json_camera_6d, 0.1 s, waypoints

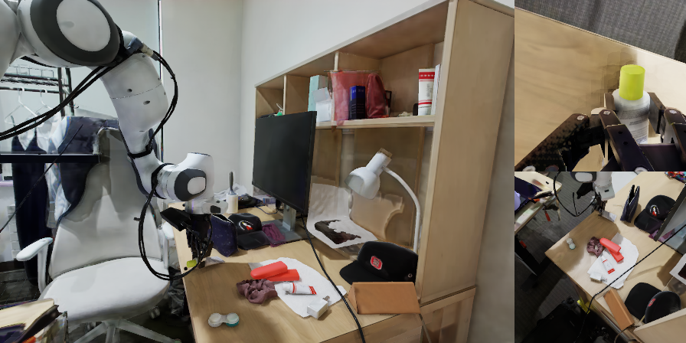R -188 289 800, -5 99 14, -65 -14 75, 35. Camera 426, 2 -99 -14
{"arm": {"position": [-0.188, 0.289, 0.800], "rotation": [-0.759, 0.055, -0.649, -0.650, -0.140, 0.747], "gripper": 0.035}}

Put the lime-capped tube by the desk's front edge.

{"arm": {"position": [-0.181, 0.295, 0.802], "rotation": [-0.734, 0.081, -0.674, -0.679, -0.118, 0.725], "gripper": 0.000}}
